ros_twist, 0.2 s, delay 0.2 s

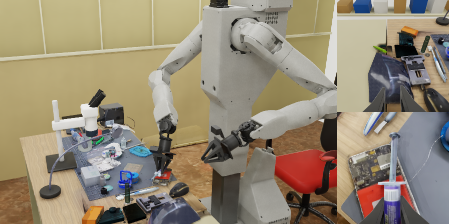R 475 186 32, 34 38 -86, 64 -76 -9, 18. L 401 479 215, 91 0 -41, 0 -100 0, 18. Camera 1053 1680 908, -36 -87 -34, -92 38 0

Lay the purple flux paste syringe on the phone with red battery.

right_twist: {linear: {x: 0.000, y: 0.002, z: 0.000}, angular: {x: 0.03, y: 0.00, z: 0.01}}
right_gripper: {position: 0.029}
left_twist: {linear: {x: 0.001, y: 0.001, z: 0.002}, angular: {x: 0.00, y: 0.00, z: 0.00}}
left_gripper: {position: 0.017}
